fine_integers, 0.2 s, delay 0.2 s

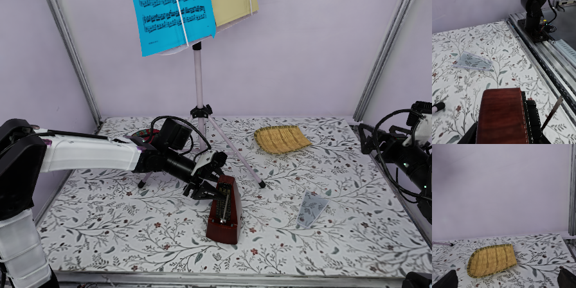R 335 -379 272, 98 18 1, 18 -96 -19, 91. L 234 7 153, -21 -88 -43, -96 26 -5, 45. Camera -177 10 653, 76 3 -65, 3 -100 -1
33482,-37901,27159,-20356,140,-20294,9080,23438,667,15331,12668,-17105,8617,4505

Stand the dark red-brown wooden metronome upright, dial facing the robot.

33483,-37917,27176,-20351,149,-20302,9080,23179,954,14661,13018,-16999,8201,6188
